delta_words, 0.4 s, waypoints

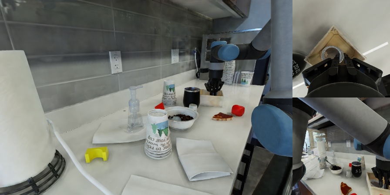R 397 271 820, 0 100 0, 93 0 36, 14. Camera 316, -1 31 95, 100 4 0

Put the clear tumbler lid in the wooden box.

R down 1 near 2 tipaway 0 open 14
